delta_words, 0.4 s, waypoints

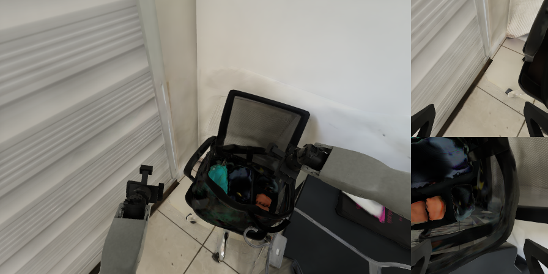R 314 651 472, -4 86 50, 52 -41 75, 89. L -223 737 429, -7 64 77, 99 14 -3, 89. Base. Head 0 47. Camera 849, 1 72 69, 100 -1 0

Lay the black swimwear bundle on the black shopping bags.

B520500517
